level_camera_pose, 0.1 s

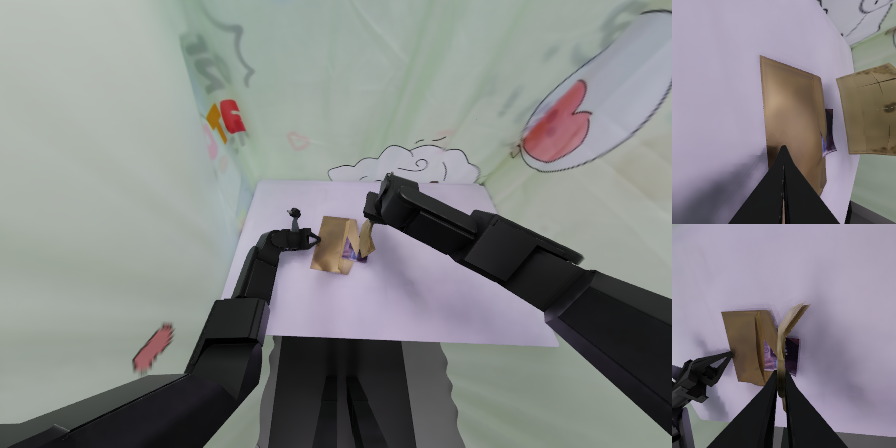R 114 491 300, -16 98 16, 96 19 -22, 8. L -65 609 288, 73 61 31, 68 -70 -22, 0. Base. Camera 629, 0 87 50, 100 0 0
R528623325484598516596519478008 L484652322573561531568430478000 B500500500

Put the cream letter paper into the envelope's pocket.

R522622322483597516596520479000 L483653322572562531569431479000
